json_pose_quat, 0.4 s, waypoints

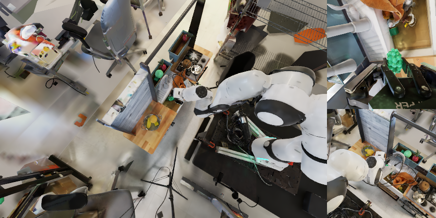R 690 -16 224, 48 3 -88, -84 31 -45, 37. Camera 558 315 1152, 14 -22 -96, -85 -53 0
{"arm": {"position": [0.690, -0.016, 0.224], "rotation": [0.208, -0.574, 0.781, -0.134], "gripper": 0.037}}

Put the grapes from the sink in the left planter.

{"arm": {"position": [0.727, -0.026, 0.335], "rotation": [0.217, -0.346, 0.911, -0.048], "gripper": 0.000}}
